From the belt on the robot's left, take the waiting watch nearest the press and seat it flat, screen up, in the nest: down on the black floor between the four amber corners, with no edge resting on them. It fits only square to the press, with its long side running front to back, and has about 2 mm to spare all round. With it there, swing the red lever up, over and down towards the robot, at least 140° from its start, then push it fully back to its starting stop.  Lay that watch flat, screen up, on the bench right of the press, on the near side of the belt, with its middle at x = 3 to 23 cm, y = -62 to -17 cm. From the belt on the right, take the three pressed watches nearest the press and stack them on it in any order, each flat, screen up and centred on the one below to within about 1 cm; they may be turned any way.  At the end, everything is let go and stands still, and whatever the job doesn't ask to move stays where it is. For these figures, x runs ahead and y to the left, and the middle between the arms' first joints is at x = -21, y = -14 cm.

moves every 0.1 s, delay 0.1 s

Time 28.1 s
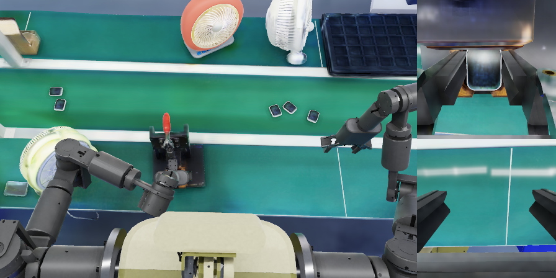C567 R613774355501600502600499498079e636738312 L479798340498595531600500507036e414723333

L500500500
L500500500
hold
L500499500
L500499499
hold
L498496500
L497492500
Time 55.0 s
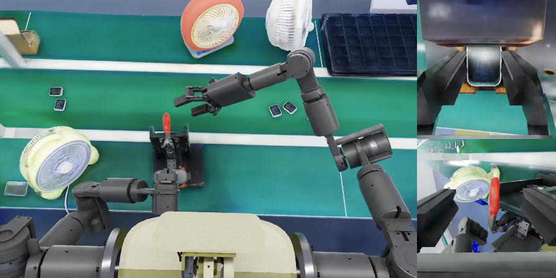C567 R486730370418557496557582505065e595720330 L477798339497596529600501507036e420750312

L500496500
L501493500
L502487493498500500490
L502481487495500499490
L517472486495504492490
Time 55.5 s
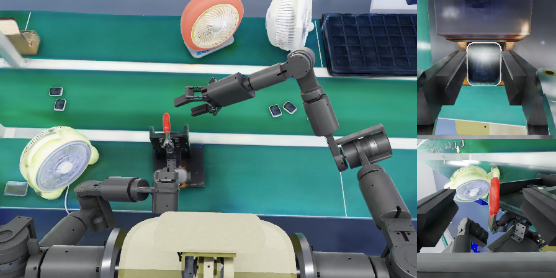C567 R486730370418557496557582505065e595720330 L478794337497596526600501507036e422749313

L531465487496507485490
L520479493498504491490e501494506
L504495499e497496505
L500500500
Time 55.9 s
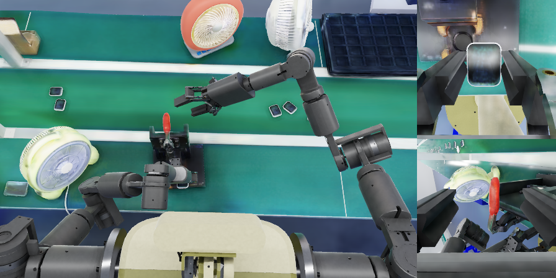C567 R486730370418557496557582505065e595720330 L486783333511597521599488502036e425746314

hold
hold
L505502500500503500490e500499501
L519506499501510500490e503495504
L534511498503518501490e507489508
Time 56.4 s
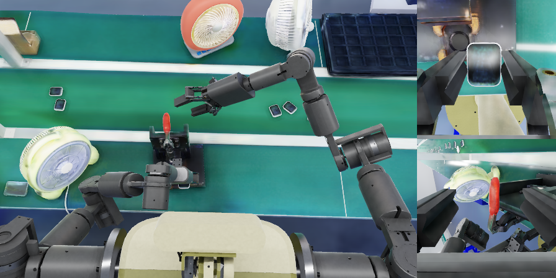C567 R486730370418557496557582505065e595720330 L489784332513597521599488495036e426745316

L544517497504524503490e511484511
L546523497504527504490e513481512
L545527498504527503490e513481511
L539528501505525503490e512481510
